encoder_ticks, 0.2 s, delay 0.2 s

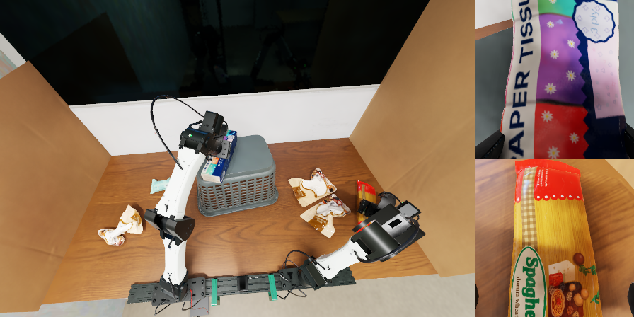R joints -67 111 60 1 -27 -27, 244 -646 68, 64 -36 -68, -50 -86 -1, 98. L joints -27 120 145 -80 -3 -7, 445 44 340, 56 -19 -80, -31 -95 1, 60. Camera -63 2 894, 63 -3 -77, -9 -100 -3
1284,3307,2729,2060,1746,1738,98,1738,3414,3703,1136,2011,1968,60

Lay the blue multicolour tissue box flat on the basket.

1284,3307,2729,2060,1746,1738,98,1741,3420,3736,1138,1971,1932,19
